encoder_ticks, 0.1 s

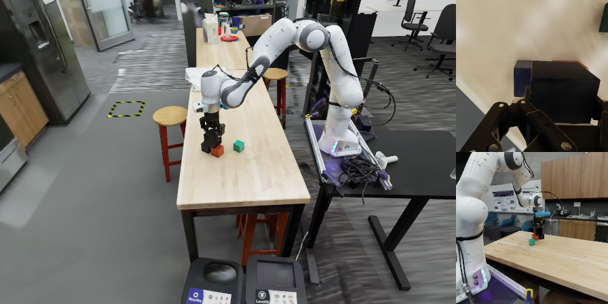R joints -4 27 11 -108 -6 136 -49, 630 73 97, -1 0 -100, -86 51 1, 67. Camera 492 1149 873, 4 -78 -63, -100 -6 0
2007,2354,2171,822,1975,3592,1487,67

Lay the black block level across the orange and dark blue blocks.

2011,2367,2168,833,1973,3599,1490,88
